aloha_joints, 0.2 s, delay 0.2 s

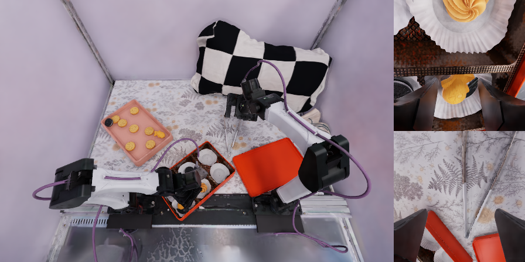R joints 21 91 73 -36 0 26, 364 -148 164, 56 21 -80, 0 -97 -25, 89. L joints -79 76 34 -29 2 -38, 22 73 29, 5 -33 -94, -67 -71 21, 49. Camera -122 12 857, 51 2 -86, 1 -100 -2
[-1.380, 1.329, 0.593, -0.501, 0.040, -0.661, 0.55, 0.366, 1.592, 1.276, -0.620, 0.004, 0.445, 1.00]

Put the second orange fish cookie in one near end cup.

[-1.375, 1.285, 0.671, -0.684, 0.042, -0.624, 0.55, 0.366, 1.592, 1.276, -0.620, 0.004, 0.445, 1.00]
